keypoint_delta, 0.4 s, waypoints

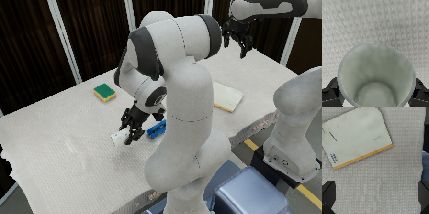R 295 767 1094, 0 100 -1, 57 -1 -82, 85. L -140 1001 847, -51 83 -24, 43 0 -90, 58. Camera 1081, 0 70 71, 100 0 0

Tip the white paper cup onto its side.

L500528501498501504502501496
